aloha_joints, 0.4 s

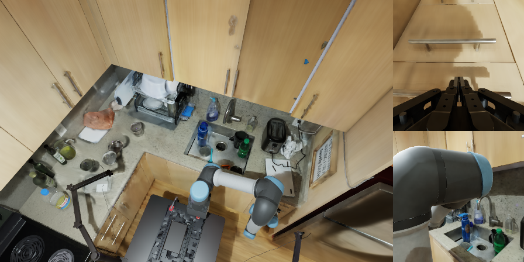R joints -283 -30 117 -175 -48 -277, 184 -536 76, 66 -12 -74, 13 99 -5, 1. Camera -444 -110 1876, 52 15 -84, 28 -96 0
[-4.940, -0.525, 2.043, -3.048, -0.835, -4.841, 0.01]

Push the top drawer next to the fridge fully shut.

[-4.965, -0.530, 2.063, -3.052, -0.823, -4.852, 0.00]
